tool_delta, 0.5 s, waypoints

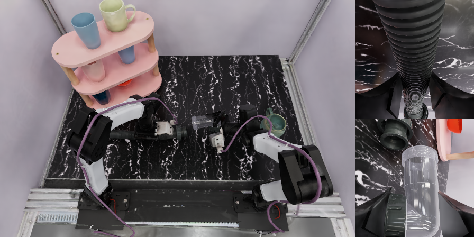R 107 853 466, -88 39 28, -21 -83 52, 64. L -189 932 450, -1 100 -2, -3 -2 -100, 39. Camera 953, -2 87 50, 100 3 0

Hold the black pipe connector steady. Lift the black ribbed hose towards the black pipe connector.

R506504503500506501459 L502494501502500501461
